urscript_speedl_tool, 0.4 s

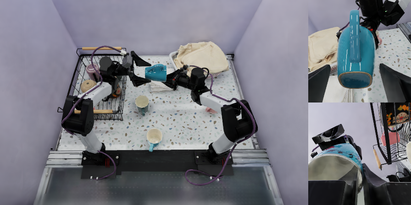R 23 708 538, -88 9 47, -2 97 -24, 8. L -37 661 541, 100 -8 0, 1 15 -99, 85. Camera 957, -1 87 49, 100 1 0

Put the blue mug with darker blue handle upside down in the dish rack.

speedl(in_tool([0.000, 0.000, 0.000, 0.00, 0.00, 0.00]), a=5) # right
rq_move(255) # right
speedl(in_tool([0.000, 0.005, 0.023, -0.02, 0.01, 0.01]), a=5) # left
rq_move(0) # left
